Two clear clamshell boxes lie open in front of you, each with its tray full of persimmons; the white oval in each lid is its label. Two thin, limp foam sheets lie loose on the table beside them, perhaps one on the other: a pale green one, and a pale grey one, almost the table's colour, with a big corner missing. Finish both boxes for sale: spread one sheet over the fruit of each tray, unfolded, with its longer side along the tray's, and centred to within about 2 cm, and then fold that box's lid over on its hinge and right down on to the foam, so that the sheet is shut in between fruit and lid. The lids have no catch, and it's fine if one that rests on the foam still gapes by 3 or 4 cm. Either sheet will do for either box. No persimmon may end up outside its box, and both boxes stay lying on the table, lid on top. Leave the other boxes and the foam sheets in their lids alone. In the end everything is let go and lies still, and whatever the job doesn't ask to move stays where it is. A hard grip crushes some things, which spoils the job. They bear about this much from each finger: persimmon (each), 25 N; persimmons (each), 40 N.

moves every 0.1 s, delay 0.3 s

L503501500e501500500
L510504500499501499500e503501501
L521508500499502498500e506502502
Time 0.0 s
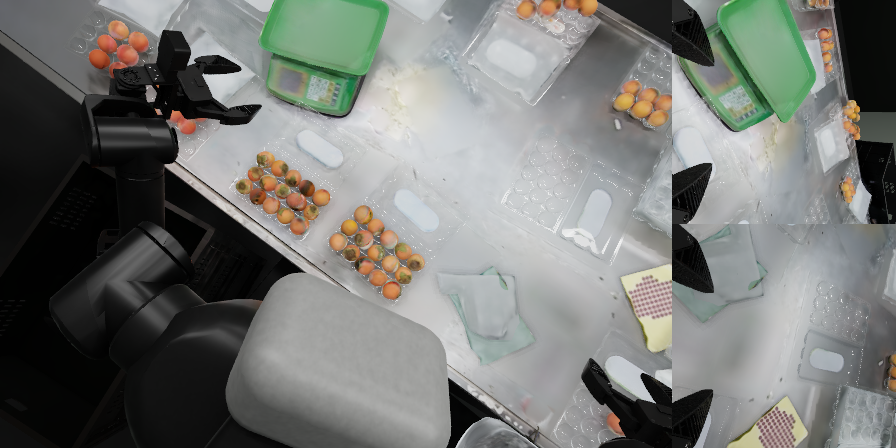C579 R625694225515582556596501473093e561670148 L456692362573556540548500412093e408684260

L533513501498503496500e509503503
L545517498497504495500e512504503
L555519495497505495500e515505504
L566521491497506494500e518505504
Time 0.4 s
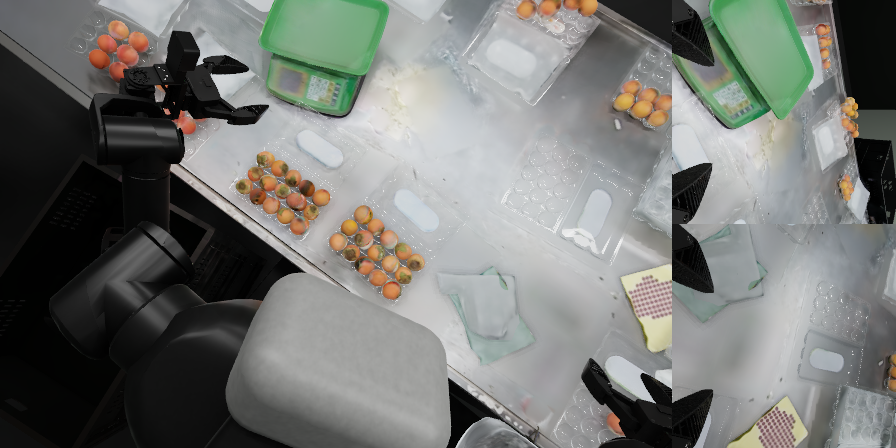C579 R625694225515582556596501473093e561670148 L462694363575554538546499411093e410685261

L575522486496507494500e520505505
L582522479495508494500e522505506
L589521472495509494500e524504506
L593520464495509495500e525504506
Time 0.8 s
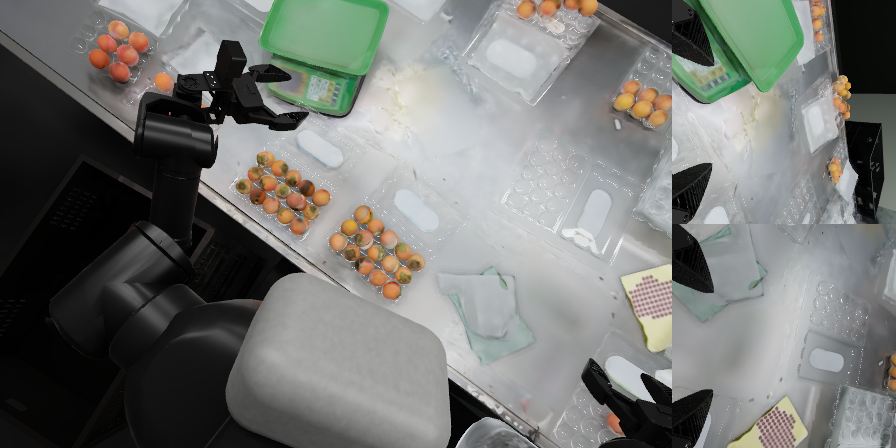C579 R625694225515582556596501473093e561670148 L485701361581550532540493409093e416686262

L596519454495510495500e526503505
L596517444495511496500e527502504
L593517436496510498500e527502504
L590514427497511499500e527501504
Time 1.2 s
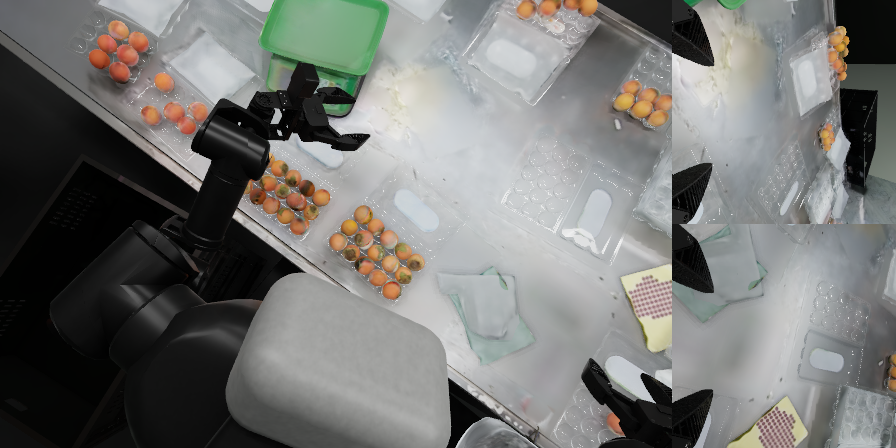C579 R625694225515582556596501473093e561670148 L521709350587545520529485406093e425688265

L584514418497512500500e527500503
L575514414498511501500e527499503
L565515410499511502500e526498502
L554517408500511504500e525497501
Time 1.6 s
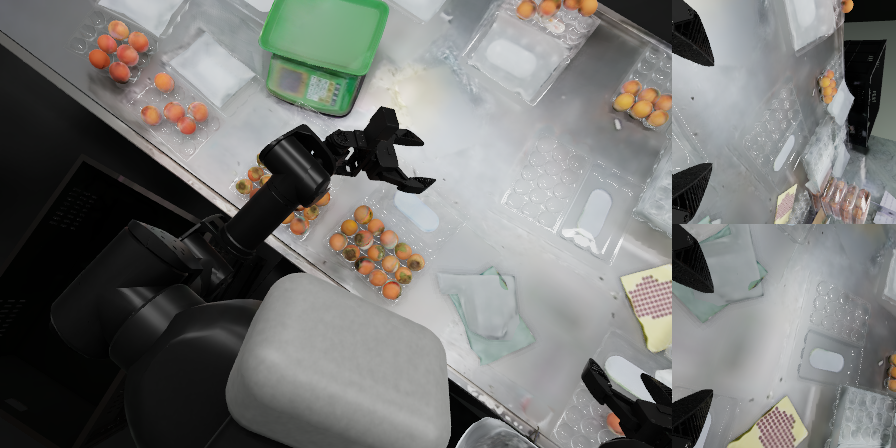C579 R625694225515582556596501473093e561670148 L558715324590543506516479404093e436688266

L544518409502511505500e524497501
L533520412503510505500e522496501
L523522417504509506500e520496501
L513524424506509506500e518496500
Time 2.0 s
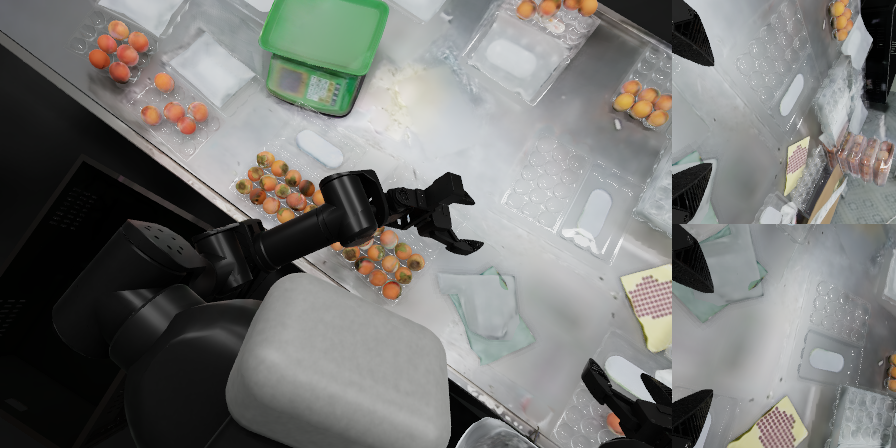C579 R625694225515582556596501473093e561670148 L582721289589546494504479402093e446688267

L507523432507509506500e516496500
L500524440507508506500e515496500
L496523450507506505500e512496500
L493523459507505504500e510497500
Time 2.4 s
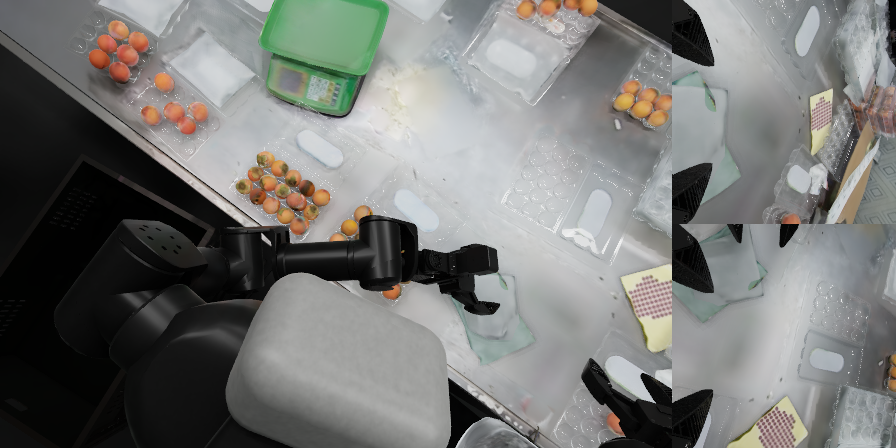C579 R625694225515582556596501473093e561670148 L591729258584553488494486401093e454686267

L493520467506505504500e509497500
L493516475505504503500e508497500
L495511484504503502500e505498500
L496508491503502502500e503499500
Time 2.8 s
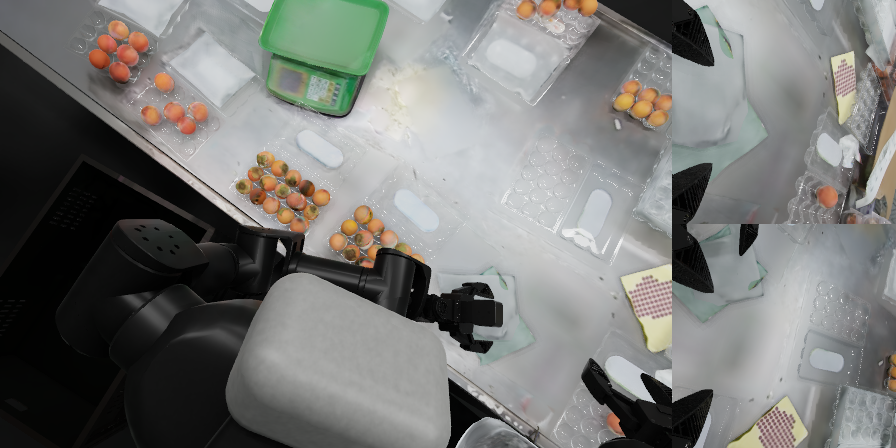C579 R625694225515582556596501473093e561670148 L589738239579560487487495401093e458685267

L499504497e502499500
L499502499
L499502500
hold
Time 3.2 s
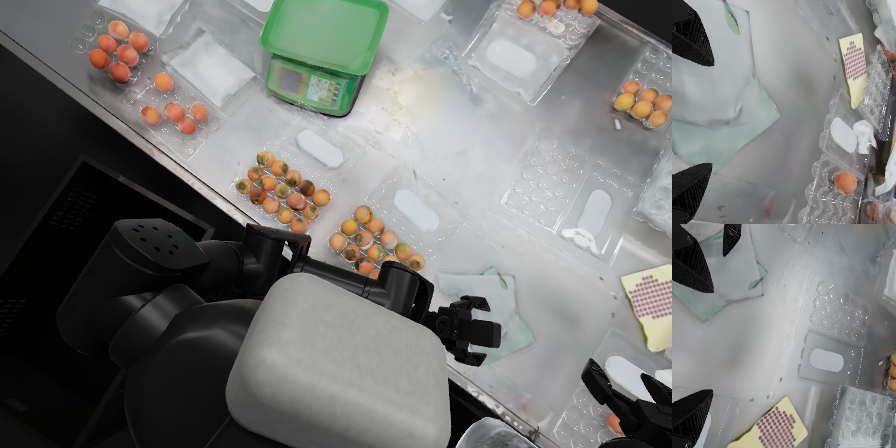C579 R625694225515582556596501473093e561670148 L588741233577563487484500401093e460684268

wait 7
L500503500500500500460
L500507500500500500460
L501508500500500500460
L501507500500500500467
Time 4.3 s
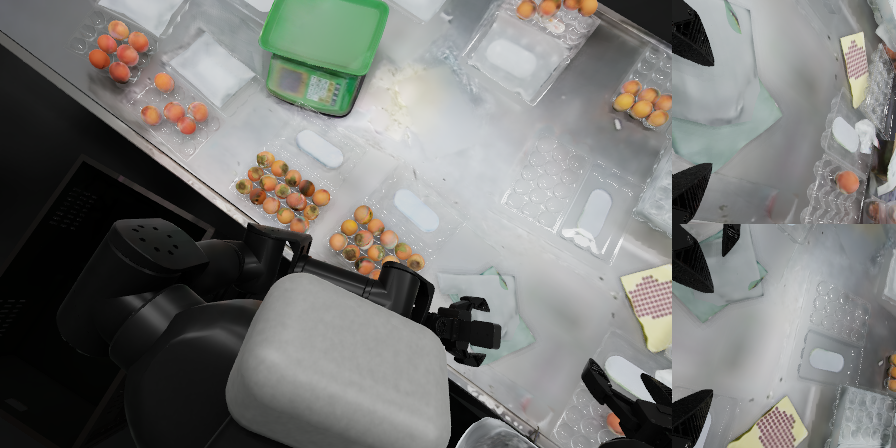C579 R625694225515582556596501473093e561670148 L587742233577563487484500401090e461684268

L501507500500500499482
L500508500500500499491
L499507499e504497507
L499506499e505496508
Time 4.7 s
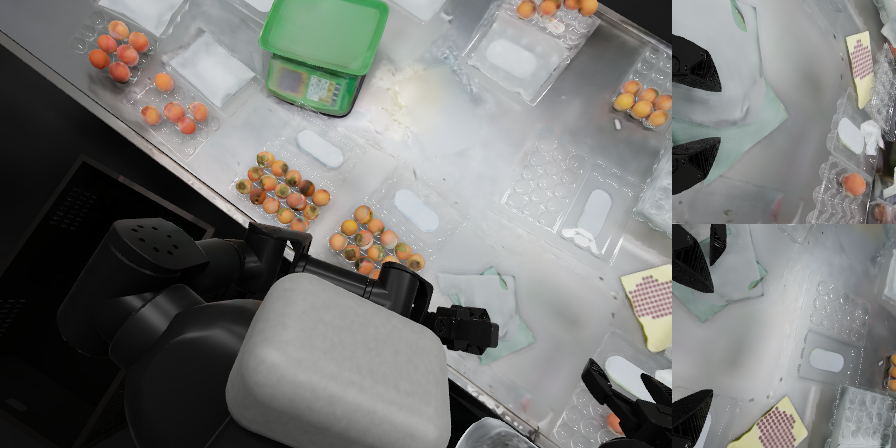C579 R625694225515582556596501473093e561670148 L588745233577563488484500401043e461684268

L501503502501500500463
L500501502500500500463
L500499500500500500474
L500499500500500500493
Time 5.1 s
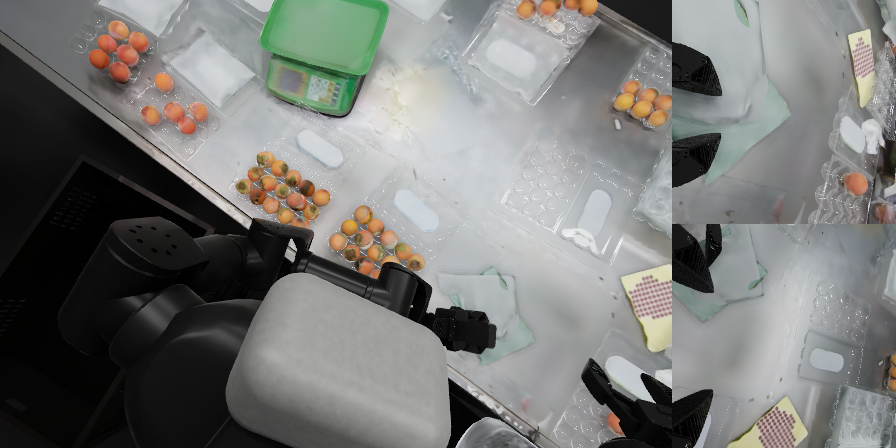C579 R625694225515582556596501473093e561670148 L588747233577563487484500401032e462683270

L500499499500500500493
L501498499500500500493
L500493499
L501488500
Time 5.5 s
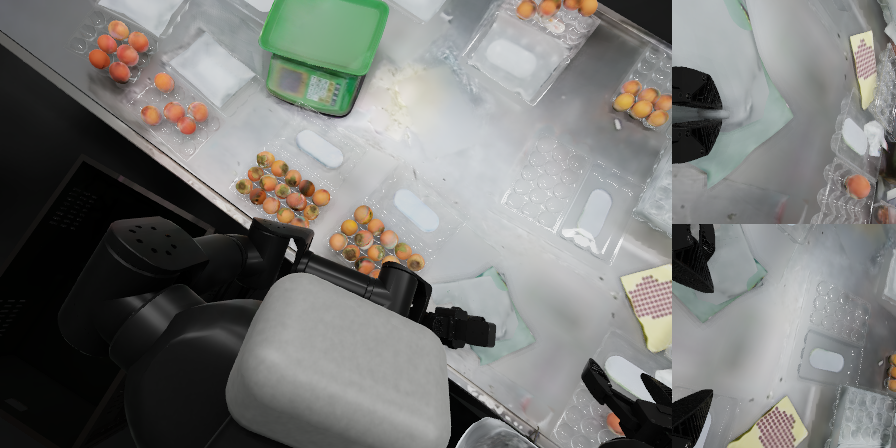C579 R625694225515582556596501473093e561670148 L588748233577563488484500401009e462683270

L502480499e503496512
L501478501e503495514
L502485501
L501493499
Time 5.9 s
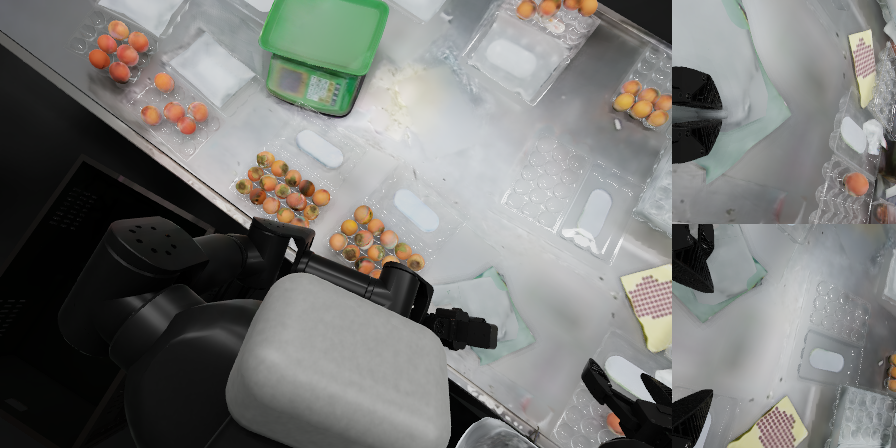C579 R625694225515582556596501473093e561670148 L587745233576564488484500401009e462683271

hold
hold
hold
hold
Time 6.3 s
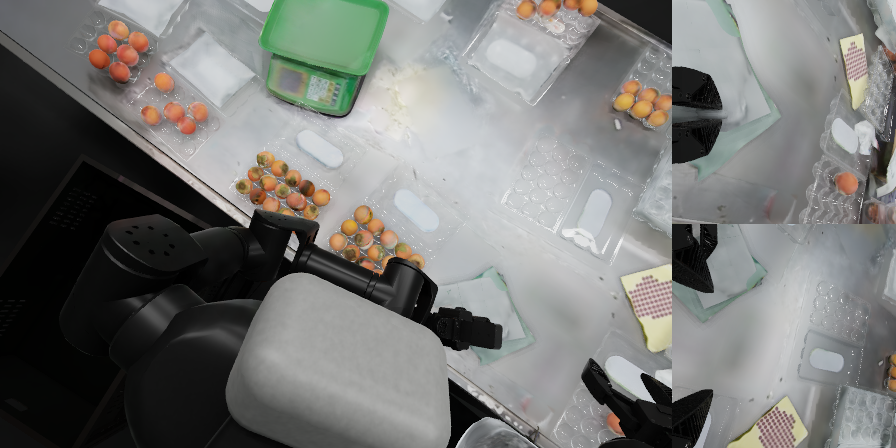C579 R625694225515582556596501473093e561670148 L588741233577563488484500401009e463682274

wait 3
L500496502499501500493e499500503
L500486508498503499493e497499509
L501469518497504498493e494497517
L499453527497505497493e491494524
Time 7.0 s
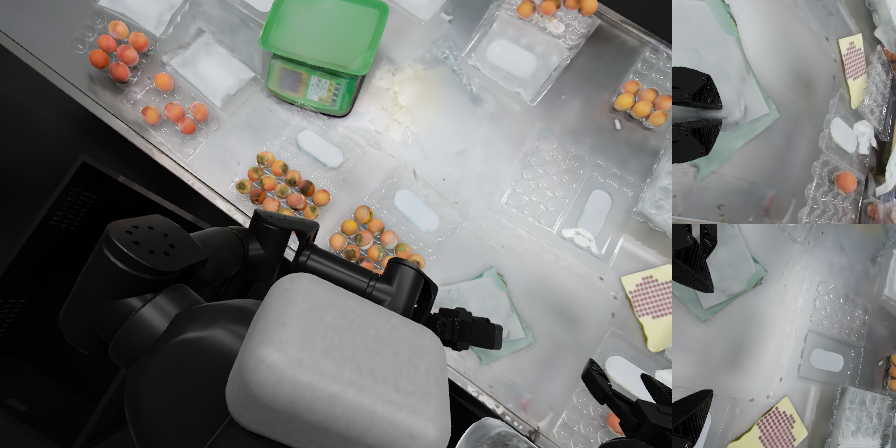C579 R625694225515582556596501473093e561670148 L587740233577563487484500401009e463682275

L495440533497507496493e489492529
L489432536498509496493e486490532
L482428538500509495493e485488532
L476430536503509495493e484487531
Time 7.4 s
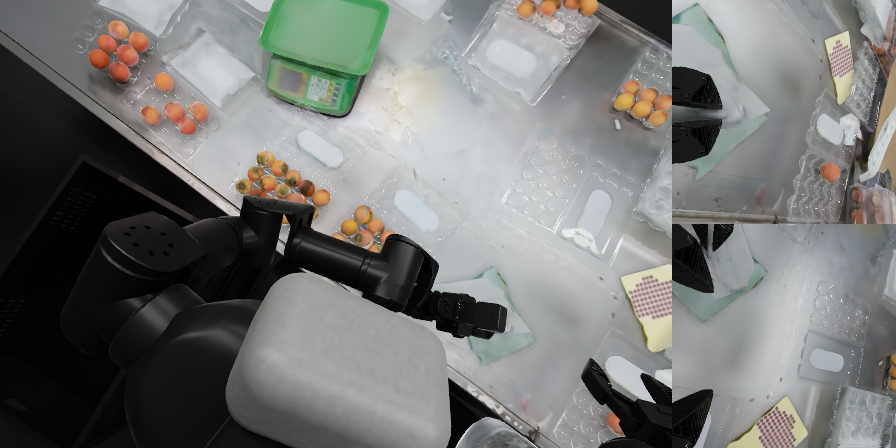C579 R625694225515582556596501473093e561670148 L585727239576561478476496403009e460680282

L470438532504508496493e484487529
L471447526505507496493e485487524
L476462520505505497493e488490518
L485477512503503498493e493494511
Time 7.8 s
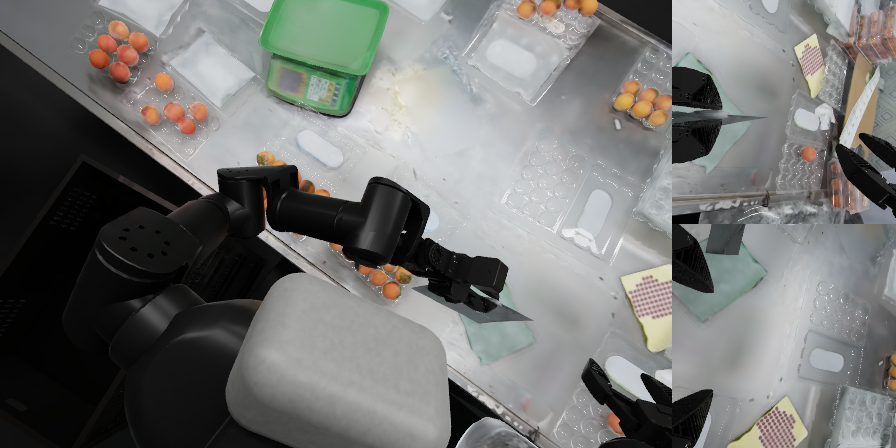C579 R625694225515582556596501473093e561670148 L576701252574559467462497408009e454676294

L494490505e497497504
L499497502
hold
hold
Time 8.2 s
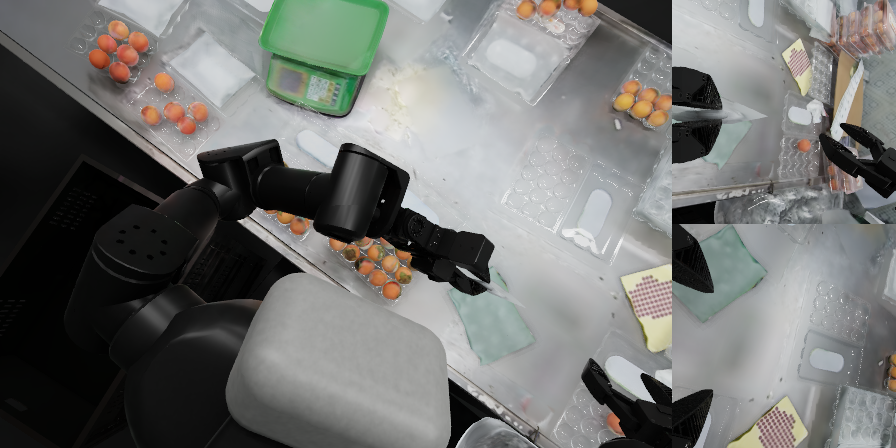C579 R625694225515582556596501473093e561670148 L567688259574558465455503411009e450672300

hold
hold
hold
hold
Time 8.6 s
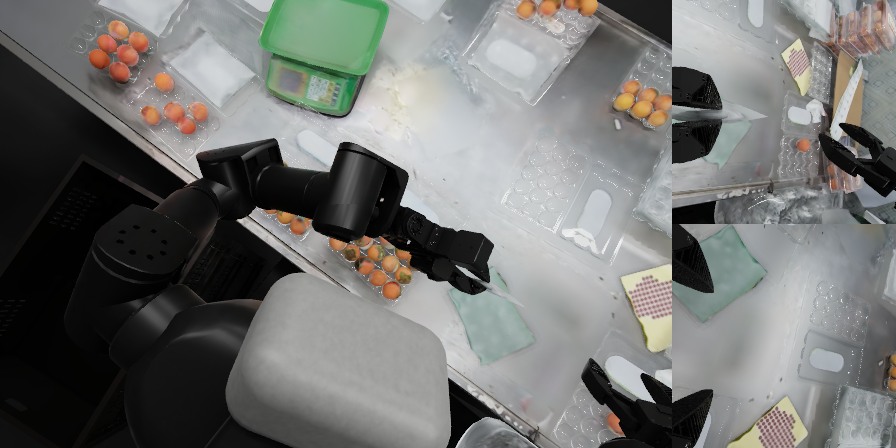C579 R625694225515582556596501473093e561670148 L567688259574558465455503411009e450672301

hold
hold
hold
hold
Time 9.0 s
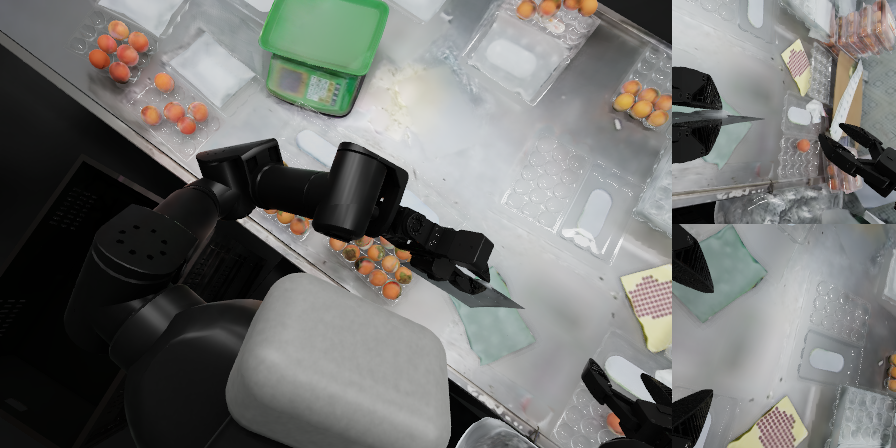C579 R625694225515582556596501473093e561670148 L567688259574558465455503411009e450672301

hold
hold
hold
hold
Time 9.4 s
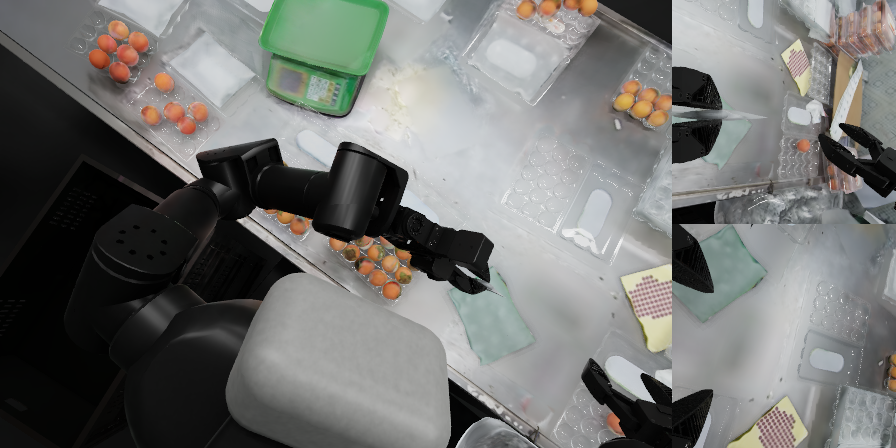C579 R625694225515582556596501473093e561670148 L567687259574558465455503411009e450672301

hold
L500501500e500499501
L500503502499501500493e497498504
L500506503498503500493e493495507
